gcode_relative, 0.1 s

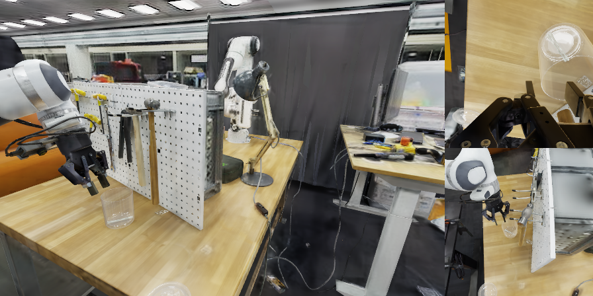R 456 77 138, 13 -38 -91, 94 34 0, 40. Camera 150 -494 433, 83 48 -29, 51 -86 3

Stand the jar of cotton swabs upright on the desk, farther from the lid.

G91 G1 X0.2 Y-0.5 Z-1.7 A0.0 B0.0 C0.0 S39.9
